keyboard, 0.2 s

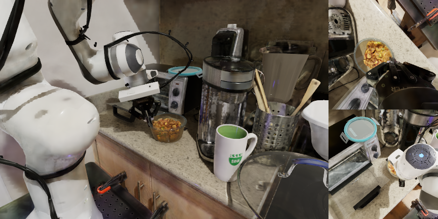R -62 345 667, 22 97 2, -97 22 -5, 6. Camera 410, -1 39 92, 100 1 0

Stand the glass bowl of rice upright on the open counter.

> x6
